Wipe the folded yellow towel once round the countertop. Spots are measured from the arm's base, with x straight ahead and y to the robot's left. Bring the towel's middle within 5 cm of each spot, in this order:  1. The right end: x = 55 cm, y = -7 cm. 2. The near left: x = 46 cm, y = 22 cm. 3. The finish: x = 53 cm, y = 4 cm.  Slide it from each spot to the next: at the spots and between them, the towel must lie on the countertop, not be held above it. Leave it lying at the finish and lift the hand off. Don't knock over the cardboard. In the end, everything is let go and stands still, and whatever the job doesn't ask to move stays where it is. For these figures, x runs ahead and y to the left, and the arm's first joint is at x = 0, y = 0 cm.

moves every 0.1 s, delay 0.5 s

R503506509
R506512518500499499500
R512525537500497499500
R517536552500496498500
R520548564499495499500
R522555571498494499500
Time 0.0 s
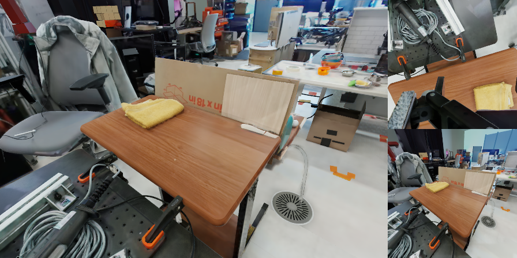C534 R431487332490599503443492582088e377430230

R523558575498493500500
R525558577498493500500
R527558576498493499500
R529559575498493498500
R529561574498493498500
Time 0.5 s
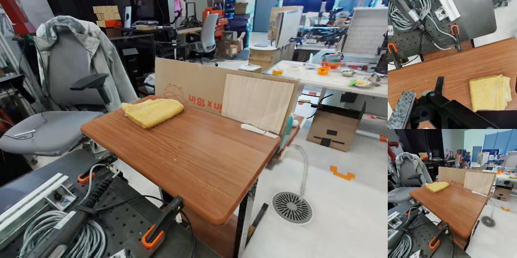C534 R436499349493600503440493580088e384423242

R528563573499494498500
R526566571499495498500
R525569570499496498500
R523573566499496498500
R522576565500496498500
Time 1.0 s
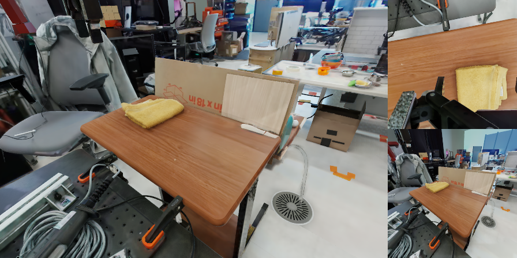C534 R444521374495600502433495574088e403417268

R519576559500496498500
R517575553500496498500
R515566543500497498500
R514558536500497498500
R512543527500498497500
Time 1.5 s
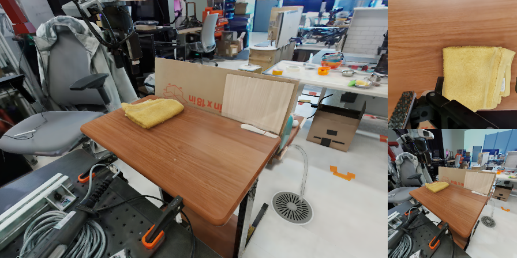C534 R452547395497600500428498569088e423424294

R510530521500499497500
R508516515501500497500
R507506511501500497500
R507500507501501497500
R507498505501501497500
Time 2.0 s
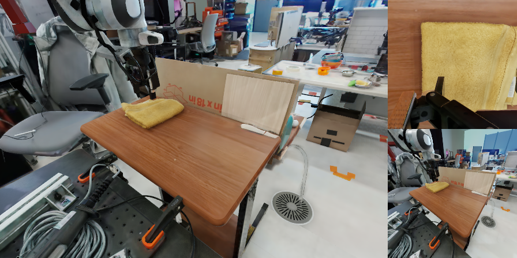C534 R456572408497600499424498565088e436437312

R507498504500501497500
R506498503500501497500
R504499502
R502500501
hold
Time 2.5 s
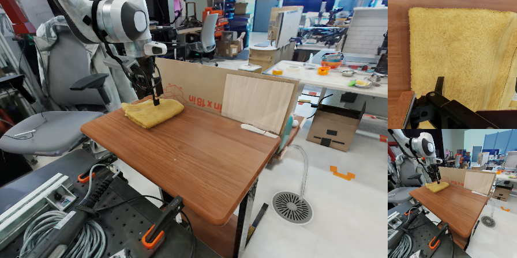C534 R456577411497600500424498564088e438442317

hold
hold
R501503500
R501506500
R501508499
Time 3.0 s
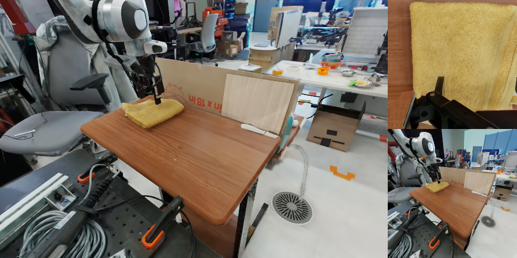C534 R458576412500600500424500565088e437443317

R501510500
R501511500
R501511500
R501508501
R500508501
R500508502
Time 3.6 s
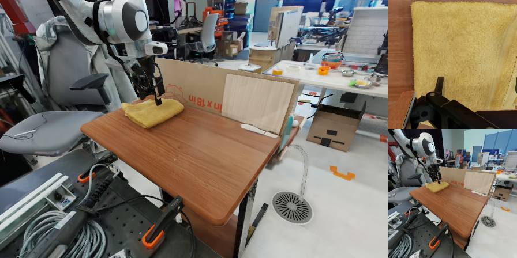C534 R458578411500600499424501565088e438443318

R500510502
R500511501
R500511501
R500511501
R500511501
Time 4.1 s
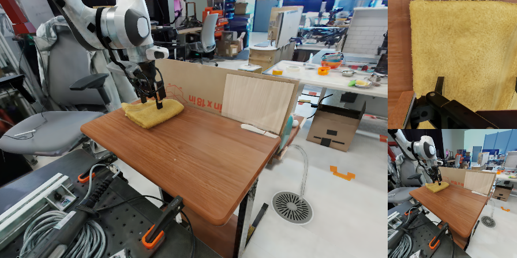C534 R459581411500600499424500565088e438445319

R500512501
R500514501
R500500500
R500500500
hold
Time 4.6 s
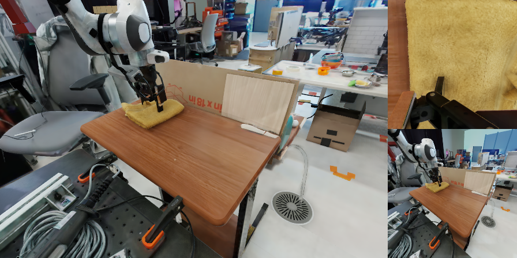C534 R459584411500600499424500565088e439446320

hold
hold
hold
R499506498
R499511498
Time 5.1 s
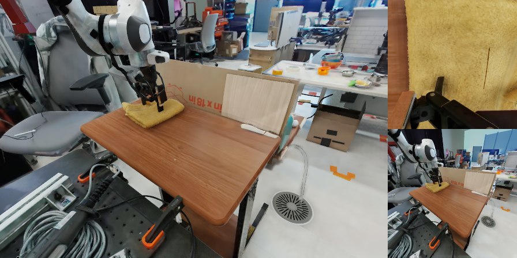C534 R459584412500600500424500565088e439447321

R504511491
R509510484
R521510467
R531510451
R543509433
R549508421498497501500
R551506416498497501500
R549505415498497502500
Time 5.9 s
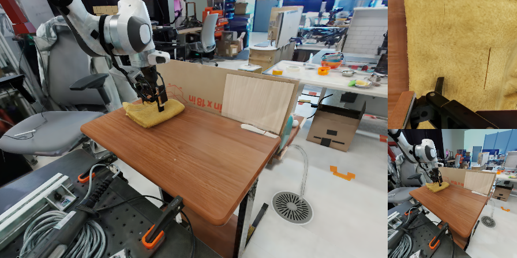C534 R461585411501600500425500566088e440446319

R548505418498497502500
R547505421499497502500
R547505425499497502500
R547505428499497502500
R544505434499497503500
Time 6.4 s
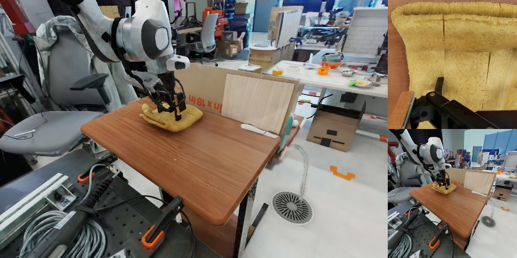C534 R481585391502600501426501567088e446442311

R540505441500497503500
R528505454500497503500
R518505464500497503500
R497505481500497503500
R481505493501498503500
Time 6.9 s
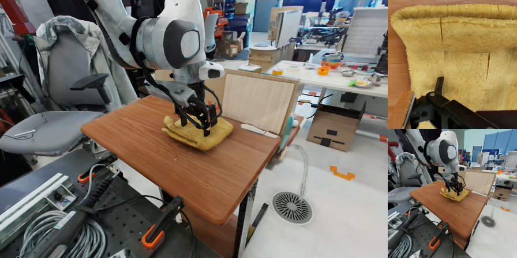C534 R503585368502600499425502567088e452439301

R458505505501498503500
R440504514501498503500
R420505522500499503500
R407505527
R402505527
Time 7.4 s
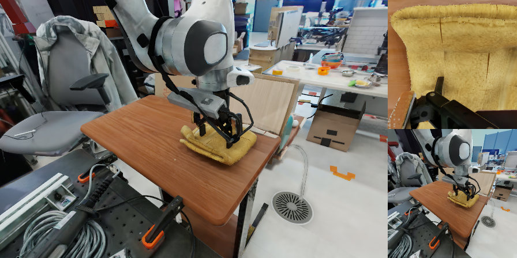C534 R513586357502600499425502566088e455439297

R403505525
R406505522
R408505521
R410505520
R410505521
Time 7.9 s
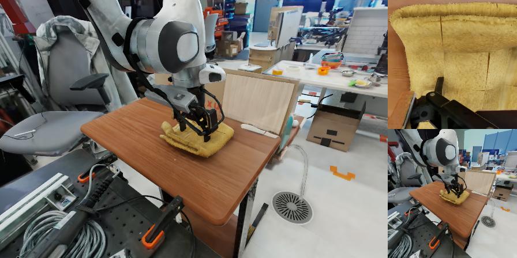C534 R492586368502600500424501565088e448436301

R417505519
R424505516
R442505509
R457505505
R483505496
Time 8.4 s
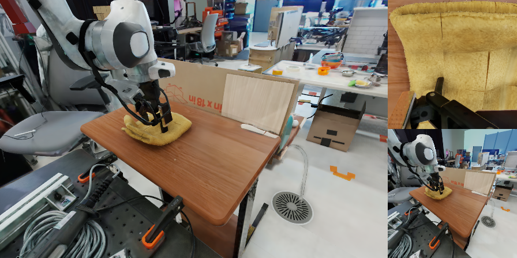C534 R460585382501600500424501565088e437434308

R503505490
R527505482
R544505476
R562505470
R572505465
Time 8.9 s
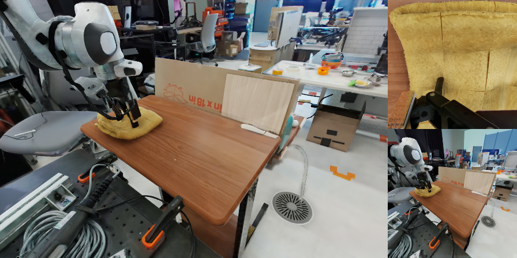C534 R440585389501600501424500565088e430434311

R576505463499497501500
R576505464499497501500
R568505468499497502500
R561505472499497502500
R545506480499497503500
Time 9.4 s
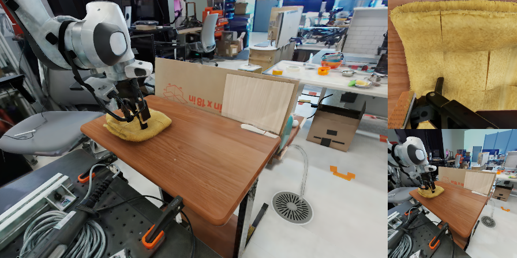C534 R455585384501600500426501567088e434434309

R532506486499497503500
R515506491499498503500
R504506494499498503500
R499506496499498503500
R498505496499498503500
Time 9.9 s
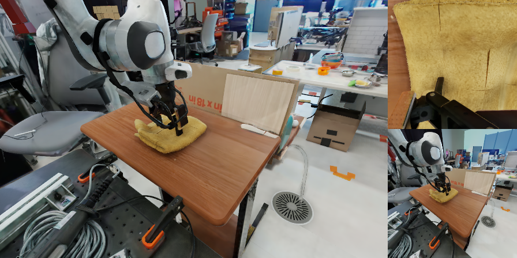C534 R482585372503600500425502566088e443435304

R498505496499498503500
R498505496499498503500
R498505496498498503500
R498504496498498503500
R498504496498499502500
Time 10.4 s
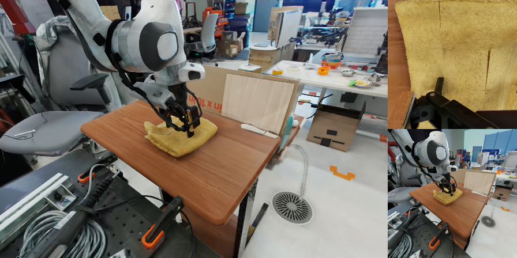C534 R487585371503600501425502566088e445436303

R497494496
R497484496
R497464496
R497445496
R497429497
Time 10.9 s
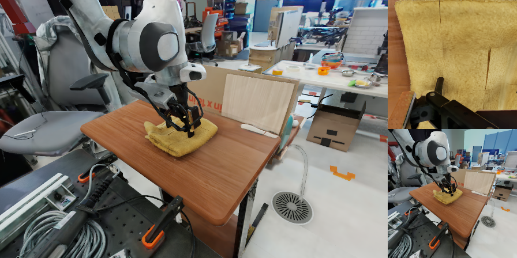C534 R487586371501600501424501565088e445435303

R496420497
R495427495
R494439494
R493460493
R493478493
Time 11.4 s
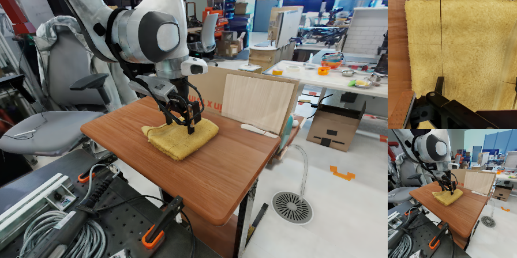C534 R487577371500600499425500566088e442432300

R493489493
R493494493
R494494494
R494493494
R495493495
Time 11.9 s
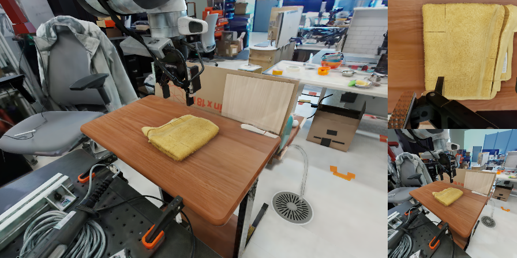C534 R488558372501600499425501566088e434425292

R496493495
R497495497
R498497498
hold
hold
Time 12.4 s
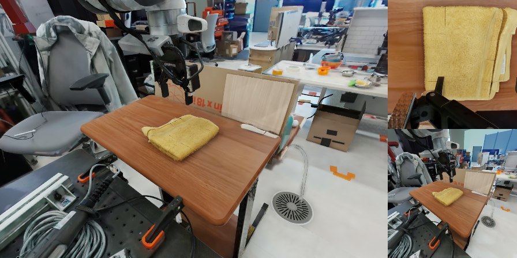C534 R487558371500600499424500565088e433424291

hold
R501501501
R501501502
R501501502
R501501502
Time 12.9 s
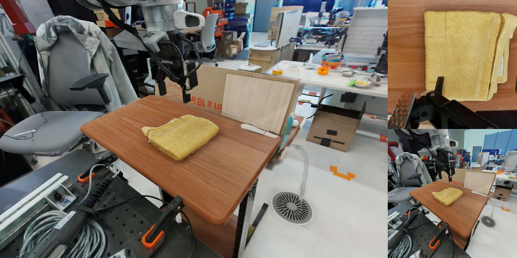C534 R486556370500600499424501565088e432423290

R501501502
R501501502
R501501502
R501501502
R501501502
R501501502
R501501502
R501501502
R501501502
R501500502
R501500502
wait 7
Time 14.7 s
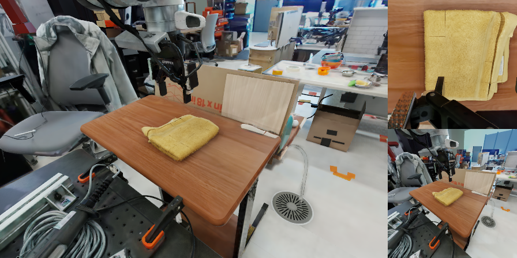C534 R486557370500600499424500565088e432423290

done
